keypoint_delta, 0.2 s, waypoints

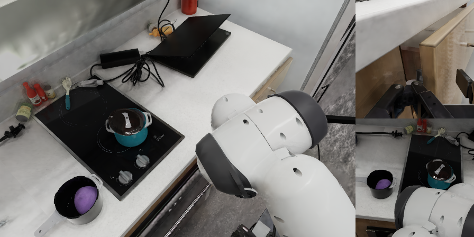R 258 862 638, 14 18 97, 98 10 -16, 51. Camera 767, 0 80 60, 100 0 0

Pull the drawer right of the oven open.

R528498465529502501517500491
